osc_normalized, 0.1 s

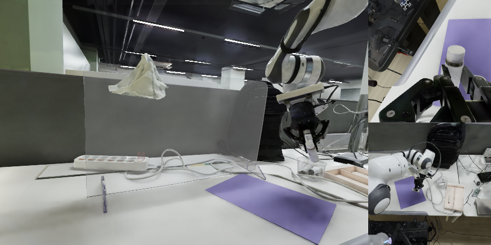R 409 -272 180, -55 36 -75, 80 51 -33, 22. Camera 47 317 297, 92 -39 -10, -38 -92 5

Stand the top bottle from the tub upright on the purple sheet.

[-0.033, 0.057, -0.025, 0.073, 0.015, 0.014, 0.99]
